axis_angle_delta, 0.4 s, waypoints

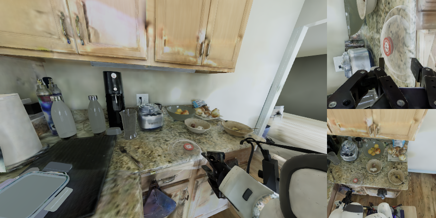R 282 374 79, 91 -23 -36, -35 9 -93, 46. Camera 83 654 392, 87 -38 -31, -38 -92 4

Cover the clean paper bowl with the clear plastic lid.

position: -1.9 1.6 -5.3; rotation: -0.28 -0.96 -0.03 15.3
